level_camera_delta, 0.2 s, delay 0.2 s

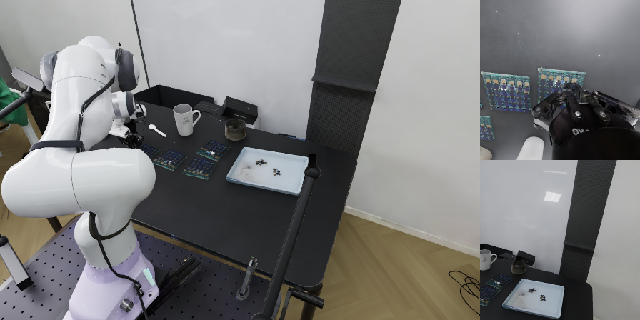R -475 844 1112, 0 100 0, -92 0 39, 17. Camera 862, -1 63 78, 100 1 0

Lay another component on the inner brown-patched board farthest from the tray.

R500501501500500500487
